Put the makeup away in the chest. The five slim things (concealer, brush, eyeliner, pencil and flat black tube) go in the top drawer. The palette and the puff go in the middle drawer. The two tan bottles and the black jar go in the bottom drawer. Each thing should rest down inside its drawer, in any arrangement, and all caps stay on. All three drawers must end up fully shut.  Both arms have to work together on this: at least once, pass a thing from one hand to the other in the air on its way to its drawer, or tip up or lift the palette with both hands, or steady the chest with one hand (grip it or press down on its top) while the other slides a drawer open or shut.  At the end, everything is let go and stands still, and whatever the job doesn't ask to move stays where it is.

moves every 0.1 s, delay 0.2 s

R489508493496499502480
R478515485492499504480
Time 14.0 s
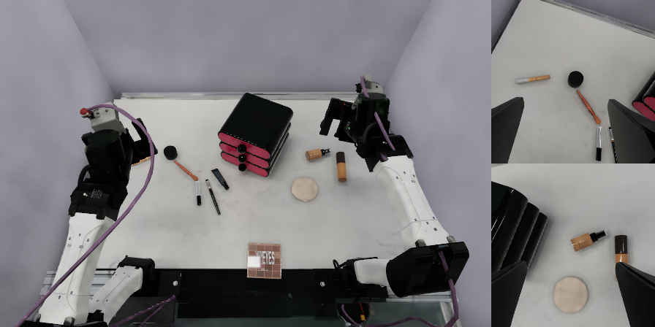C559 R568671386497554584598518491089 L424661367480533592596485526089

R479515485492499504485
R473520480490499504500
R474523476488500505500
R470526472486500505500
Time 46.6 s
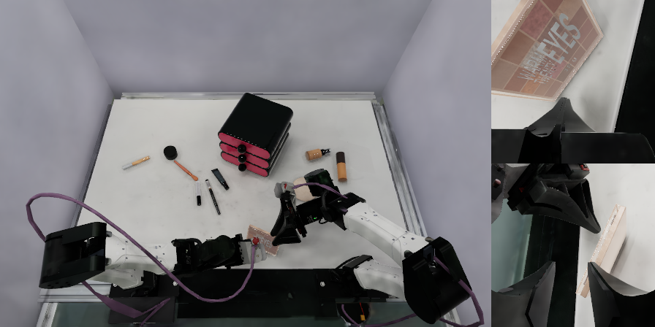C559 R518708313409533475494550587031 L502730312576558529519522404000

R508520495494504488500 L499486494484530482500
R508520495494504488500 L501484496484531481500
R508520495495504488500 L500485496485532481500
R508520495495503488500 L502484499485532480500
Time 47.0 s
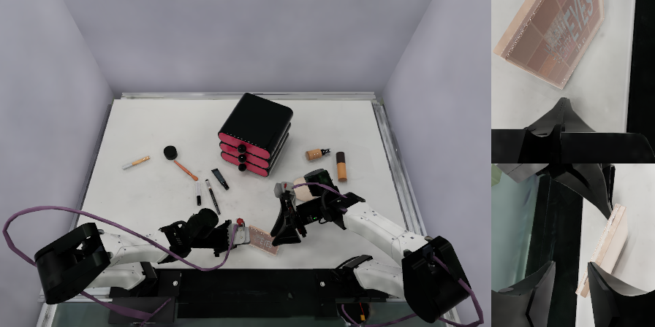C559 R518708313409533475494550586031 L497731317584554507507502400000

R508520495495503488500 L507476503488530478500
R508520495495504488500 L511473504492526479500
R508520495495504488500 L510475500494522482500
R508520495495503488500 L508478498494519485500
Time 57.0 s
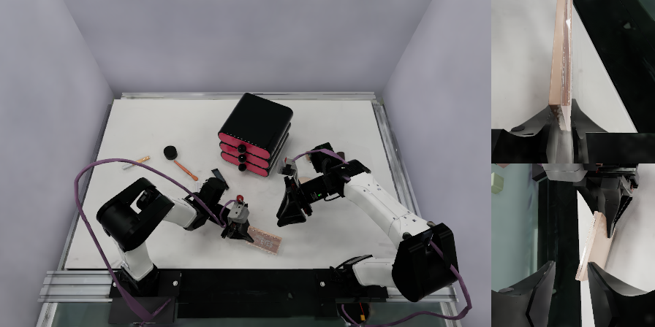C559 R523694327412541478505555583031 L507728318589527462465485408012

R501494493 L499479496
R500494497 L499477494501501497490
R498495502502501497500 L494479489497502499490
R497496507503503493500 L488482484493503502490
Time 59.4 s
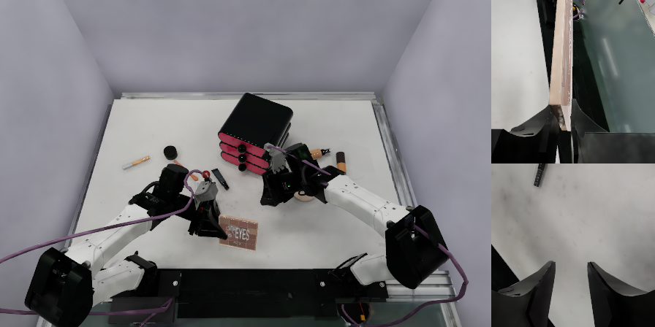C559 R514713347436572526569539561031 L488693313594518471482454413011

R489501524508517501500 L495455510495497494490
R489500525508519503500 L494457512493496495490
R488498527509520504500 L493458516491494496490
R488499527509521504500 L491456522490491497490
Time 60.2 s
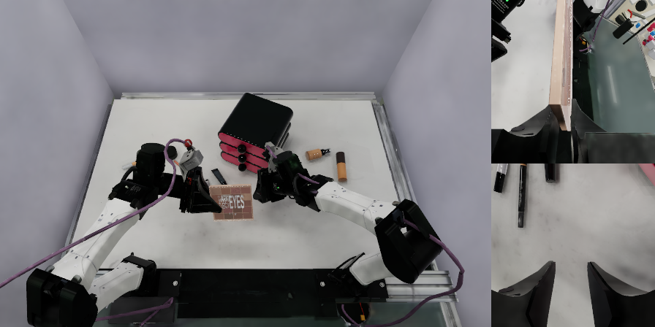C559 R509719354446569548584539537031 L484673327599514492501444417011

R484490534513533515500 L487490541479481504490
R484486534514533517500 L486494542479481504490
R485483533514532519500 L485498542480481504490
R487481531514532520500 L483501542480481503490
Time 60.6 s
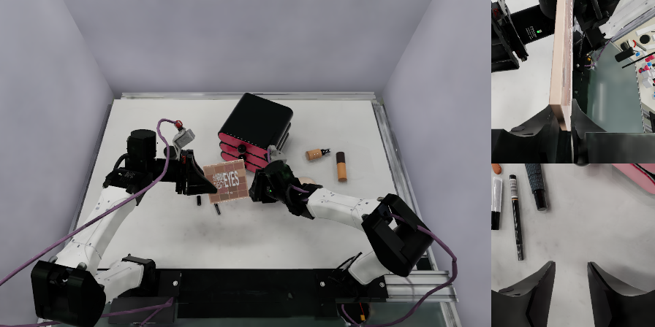C559 R505722358454563562587544520031 L481672338598518506517432429012

R489478529514531522500 L482504542480481503490
R489476527515531523500 L481505541480481503490
R490473525515530525500 L487501529486486502490
R490472524515529526500 L492496517492492500490
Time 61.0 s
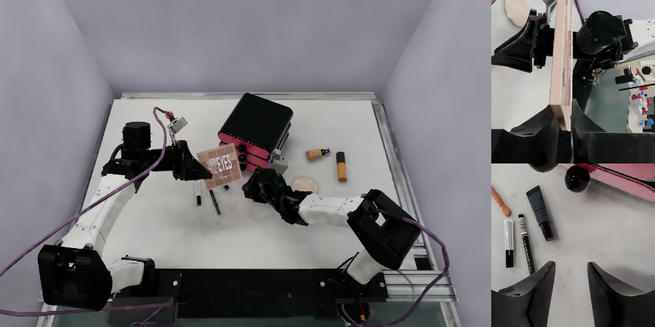C559 R502722363462553576583555503031 L476675351594526520533421449012

R492470522515528527500 L497492507497497499490
R493469520515527527500 L498490505
R495468517514526528500 L498489505
R497468515514526529500 L498489505
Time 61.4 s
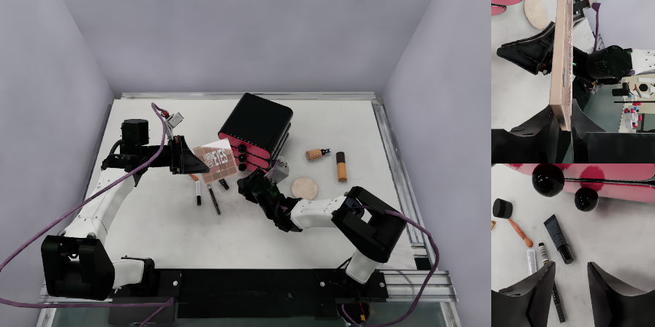C559 R498720367470540587571570493031 L475677354592530524537418457012

R499468514513525530500 L498489505
R500469512513524531500 L498489505
R502470511513524531500 L498489505
R502471510513523532500 L498489505
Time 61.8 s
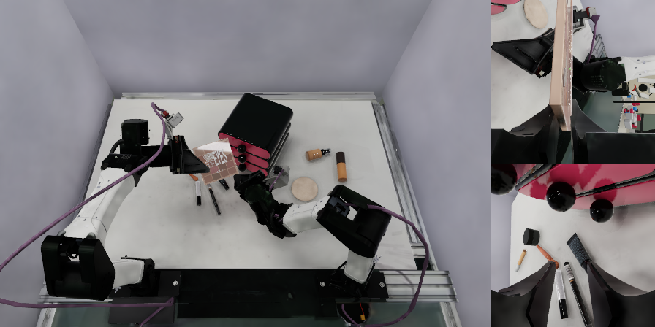C559 R496717369479528594553584487031 L475677354592530524537418457012

R503476512512520527500 L498489505
R503479514510516523500 L498489505
R503479515509513518500 L499490505
R502479514508511516500 L500494502
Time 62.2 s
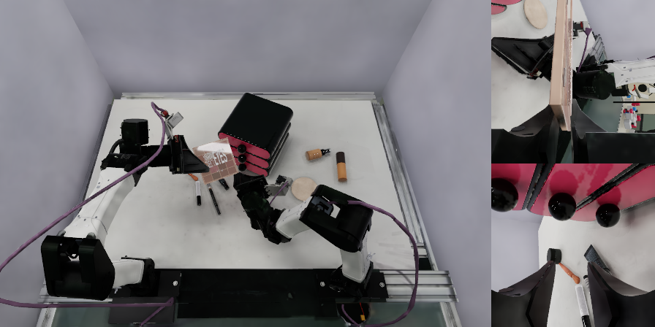C559 R496718370488519597534593486031 L474676354592529525538418457012

R502481514508510514500 L501498500
R503485514507509512500
R503488514506509511500
R504486513506509510500
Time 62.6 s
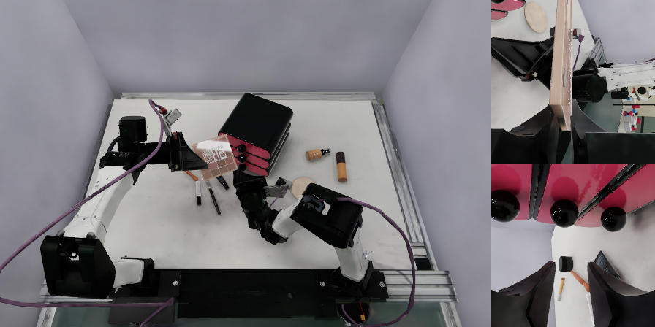C559 R495718372489515598526596488031 L474675355592529526538418457012

R505484511505508509500
R505483509505508508500 L501498499
R505483507505507507500 L501498499
R505484507504507506500 L501498499
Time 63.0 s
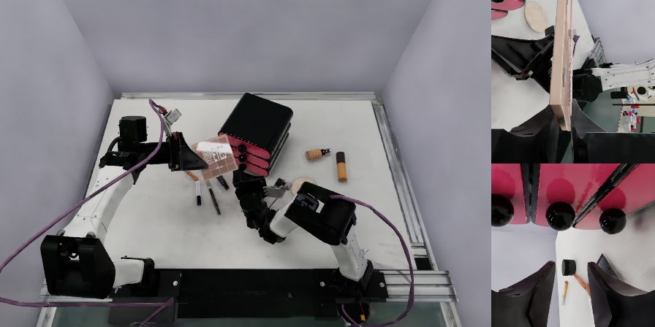C559 R494718374490514599523597489031 L474675355592529525538418458012

R505484507504507506500 L501498499
R505485507504507506500 L501498499
R505485507504507505500 L501498499
R505486507504507505500 L500498499
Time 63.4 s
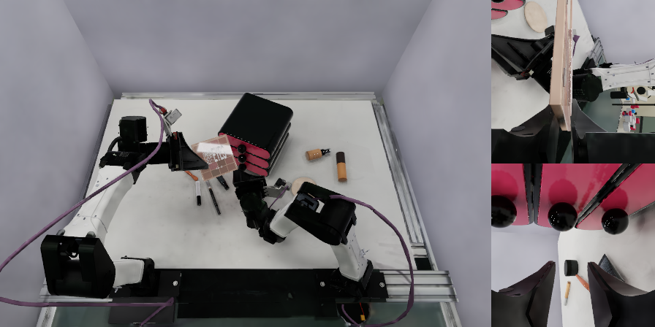C559 R494718374490513599522597489031 L474675355592529525537417458012

R505486507504507505500
R505486507504507505500
R505486507504507505500
R505486507504507505500
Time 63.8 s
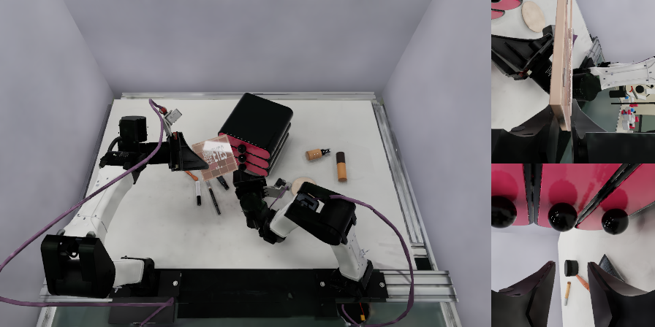C559 R495718374491513599521597489031 L474674355593528524536417457012

R504487506503506505500
R504492504502504503500
R503497502
R502498501
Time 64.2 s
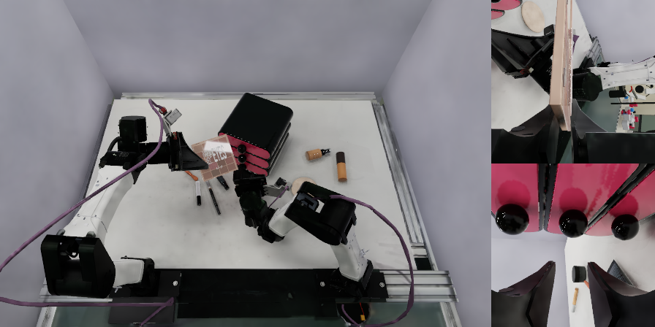C559 R495715375495510599517598491031 L474674355593528524536417457012

R502499501
hold
hold
R501499500500500500521
R501499500500500500521
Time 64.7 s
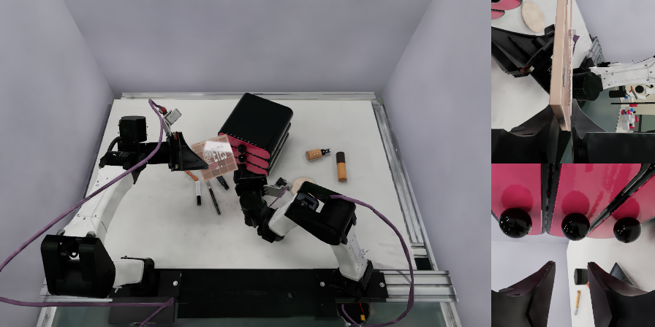C559 R495714376495510599517598491031 L474674355593528524536417457012

R501499500500500500515
hold
hold
hold
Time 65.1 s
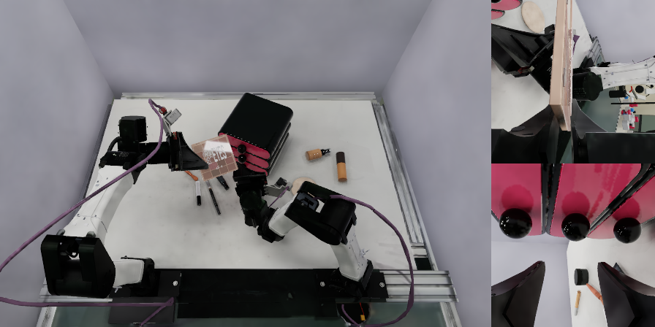C559 R497714377496510599517598491052 L474674355593528524536417457012

hold
R503502508
R505503514
R506505519500498500500
R501505513500497500500
R495505510500496499500
R491503508500496499500
R490502509501496499500
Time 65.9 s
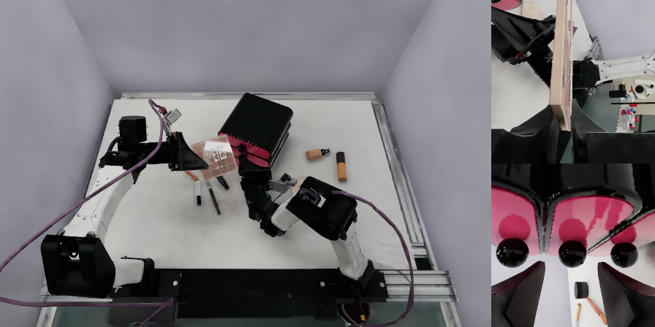C559 R501715382499510600515598490052 L474674355593528524536417457012

R491503509500496498500
R493505509500497498500
R494504509500497498500
R493505509500497497500
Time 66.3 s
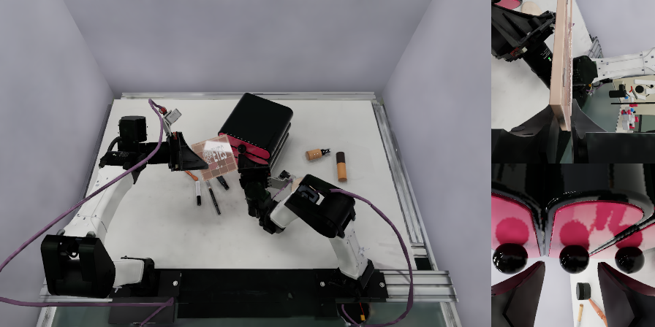C559 R499715385498509600514599492052 L474674355593528524536417457012

R493505506499497497500
R494504503499497497500
R494505500499497497500
R494506499499497497500
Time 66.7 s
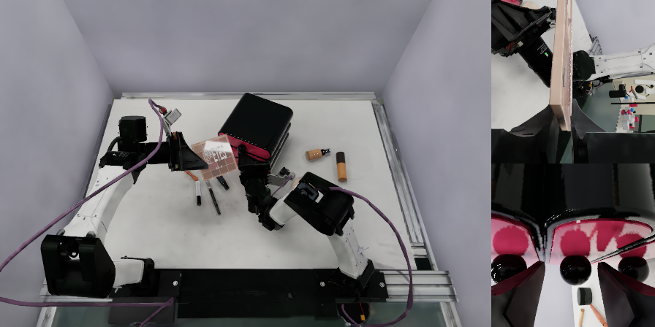C559 R499715387497508600514599492052 L474674355593528524536417457012

R494506499499497497500
R495506499499497497500
R495506499499497497500
R495506499499497497500
R495506500499497497500
R495506500499498497500
R496505500499498497500
R497504500499498497500
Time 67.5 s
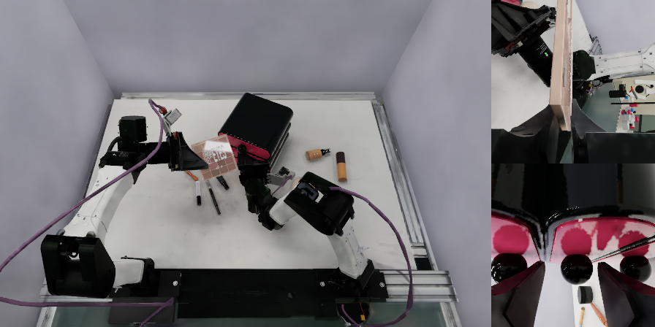C559 R498715387496509600514599492052 L474674355593528524536417457012

R497504500499498498500
R497504500
R497504500
R497504500
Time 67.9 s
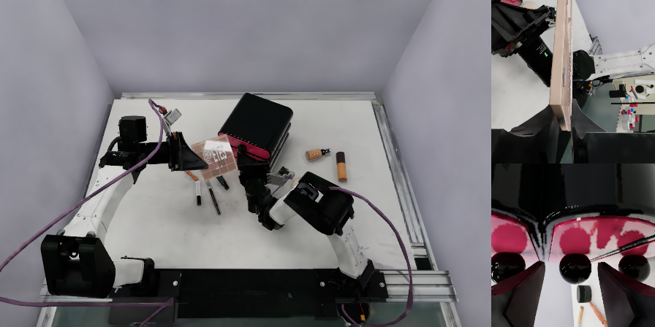C559 R498715387496509600515599492052 L474674355593528524536417457012

R497504500
R497504500
R498504500
R499503500
R500502500
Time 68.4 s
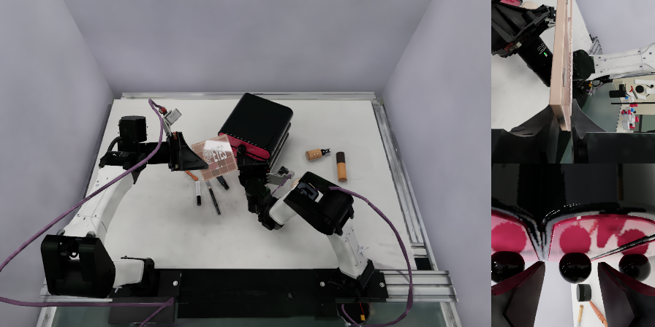C559 R497715387495509599515598492052 L474674355593528524536417457012

hold
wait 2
R500500500500501499495
R500500500500501499495
R500500500500500500495
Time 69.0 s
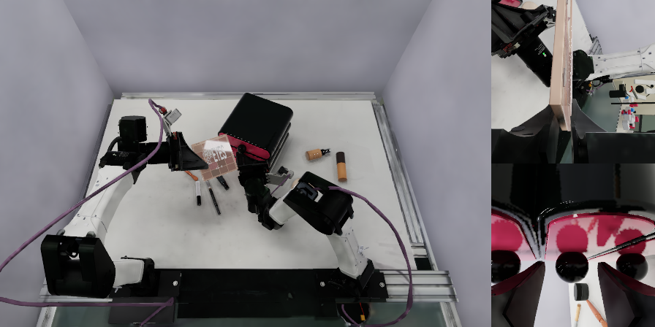C559 R497716387494510599516598491051 L474674355593528524536417457012

R500500499500500500495
R500500499500500500495
R500500499500500500495
R500500499500500500495
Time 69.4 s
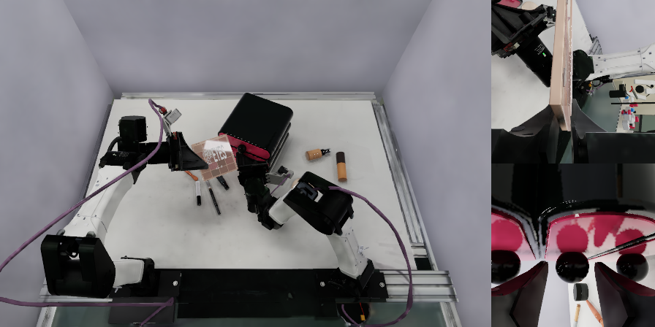C559 R497716387494510599517598491043 L474674355593528524536417457012

R500500499500500500495
R500500499500500500495
R500500499500500500495
R500500499500500500495
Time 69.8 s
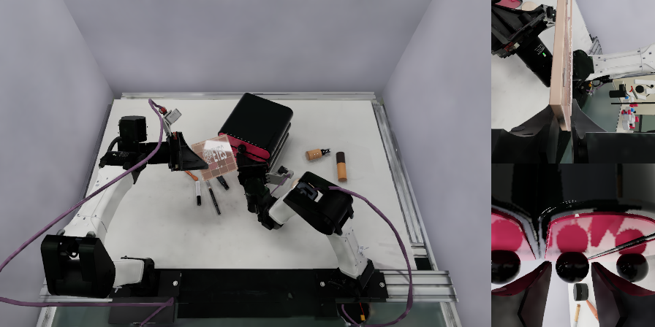C559 R497716387494510599517598491037 L474674355593528524536417457012

R500500499500500500495
R500500499500500500495
R500500499500500500495
R501499500501500501495
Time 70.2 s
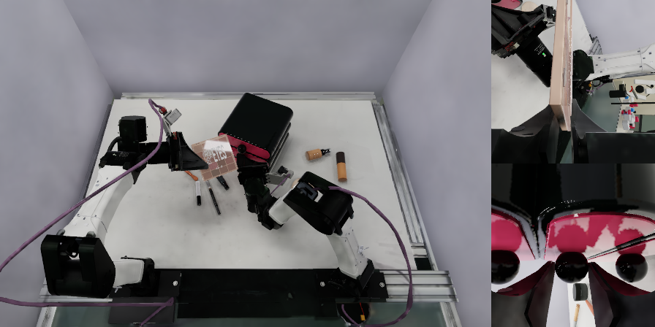C559 R497716387494510599517598491031 L474674355593528524536417457012

R501499500501500501495
R501499500501500501495
R495499489500498501508
R490499479500497501500
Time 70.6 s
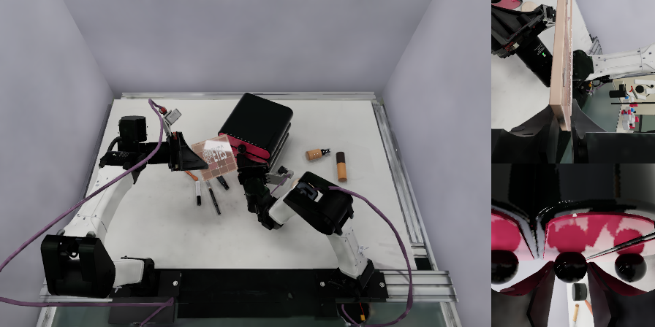C559 R497716387494510599517598491030 L474674355593528524536417457012

R485499467500495501500
R479499456499493501500
R483499463499493501500
R483499463498493501500
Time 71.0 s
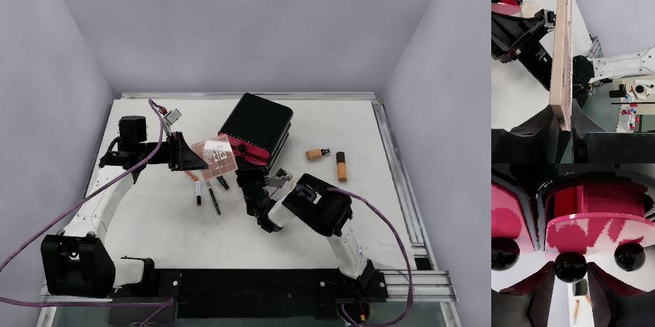C559 R494716381492509599517598492031 L474674355593528524536417457012

R482499462498492501500
R485499467498493501500
R483499465498493501500
R485499468498493501500
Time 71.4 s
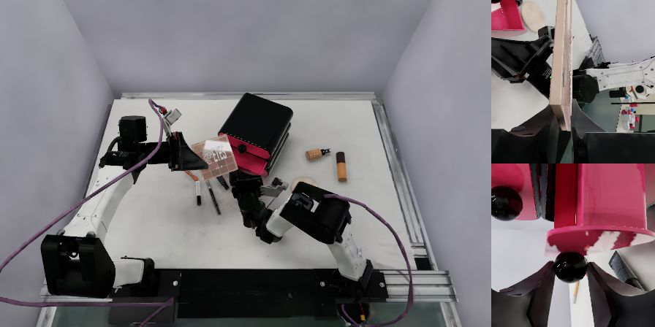C559 R489716370486510599517598493031 L474674355593528524536417457012

R485499468497493501500
R488499473497494501500
R490499476498495501500
R492499479498496501500
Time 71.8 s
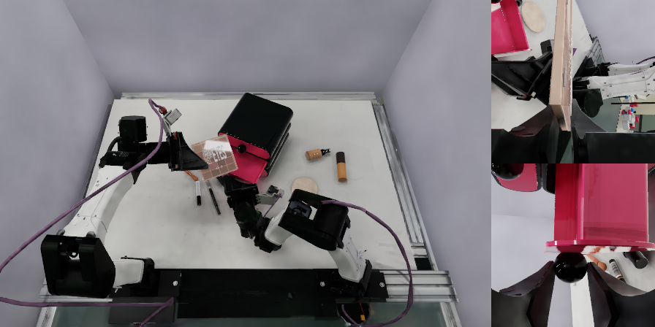C559 R485716364482510598517598493031 L474674355593528524536417457012

R492499480498496501500
R492499480498495501500
R493499482498496500500
R494499483498496500500
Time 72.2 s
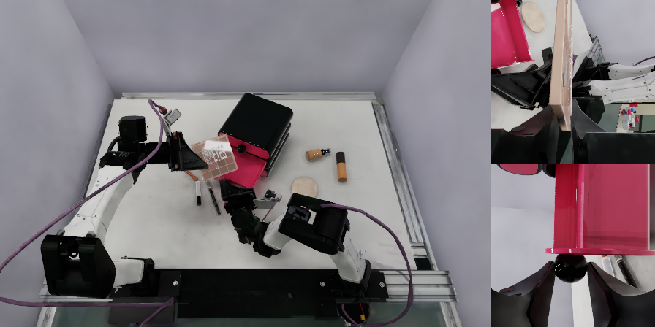C559 R483716360480510597517598493031 L474674355593528524536417457012

R494499483498496500500
R494499483498496500500
R495499485498496500500
R496499487498496500500
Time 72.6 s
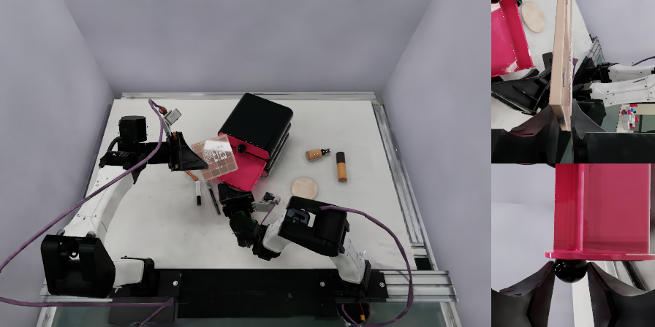C559 R482716357478510597517598493031 L474674355593528525536417457012

R498499489498497500500
R499499491498497500500
R498499491498497500500
R499499491498497500500
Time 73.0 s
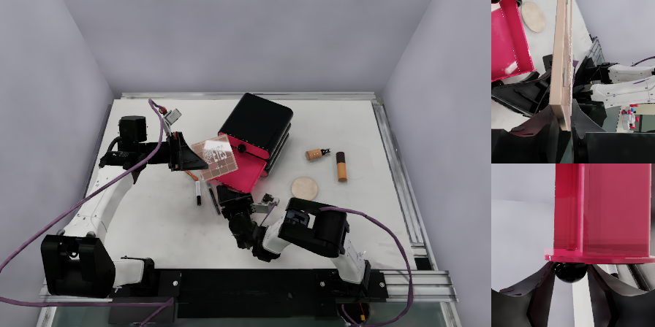C559 R481716357477511597517598493031 L474674355593528525536417457012

R499499491498497500500
R499499491498497500500
R499499491498497500500
R499499491498497500500
R499499492
R499499495
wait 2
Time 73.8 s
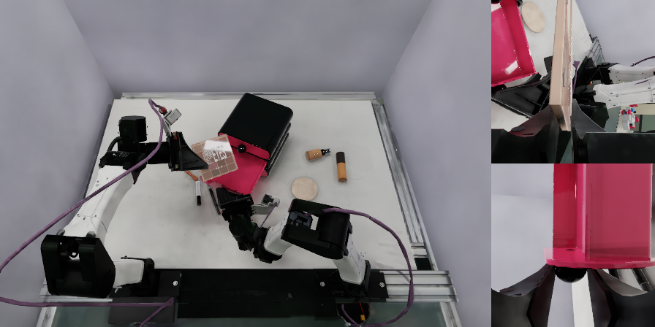C559 R481716354475513596518598492031 L474674355593528525536417457012

hold
R500499501500501501528
R500499501500501501528
R500498501501501501521
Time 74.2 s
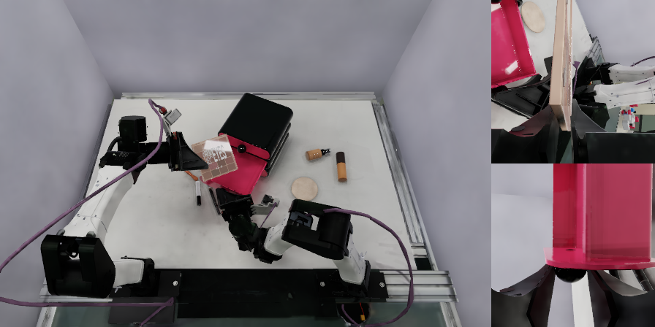C559 R481717354474513596518598491037 L474674355593528525536417457012

R501497502
R501497502
R501497502
R501497502
R504491488
R507486475
R507486477
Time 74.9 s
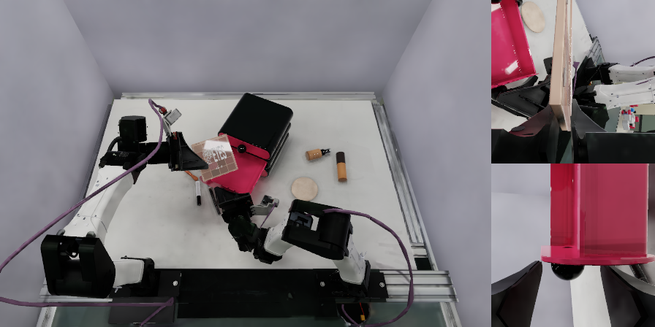C559 R481717352473514595519598491058 L474674355593528525536417457012

R510476478502502499500
R514473481502503495500
R517475480502503492500
R517469484503501486500
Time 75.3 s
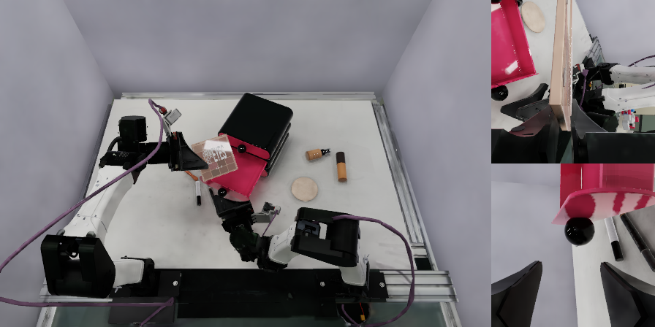C559 R482710342470513595519598493058 L474674355593528525536417457012

R520470493504499479500
R525476503505498471500 L503502501495497501490
R526479507505497467500 L505504501491494502490
R526491512504496464500 L508506502484490503490
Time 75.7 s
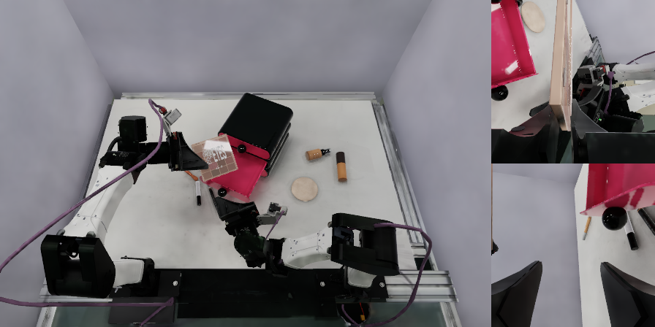C559 R486695338468512594528596498058 L474674355593528525536417458012

R526499515503495462500 L510508503480487505490
R526502517502494463500 L512511503476484505490
R525501517501493464500 L511512504474482506490
R526503518500493466500 L509512504473480506490
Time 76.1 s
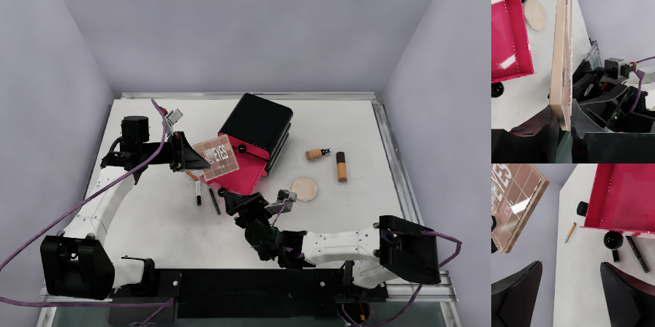C559 R495692341468519593555583502058 L477676355589535528542413474012

R526506518498493466500 L509512505473479506490
R528511518497492467500 L508510505474477506490
R530514518495492467500 L508509506476476506490
R532517518493492468500 L507507507477475506490
